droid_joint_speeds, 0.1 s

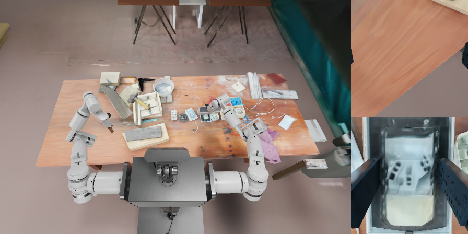R joints -29 73 40 -59 42 81 25, 610 -283 64, 33 3 -94, 9 -100 0, 47. L joints -142 -66 123 -106 -63 133 -14, 408 426 227, -6 -2 -100, -66 -75 6, 94. Camera -165 -22 1336, 51 -1 -86, -1 -100 1

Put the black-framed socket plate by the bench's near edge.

[0.02, -0.01, 0.00, -0.03, 0.01, 0.03, 0.01, 0.98, 0.00, 0.00, 0.00, 0.00, 0.00, 0.00, 0.00, 0.00]
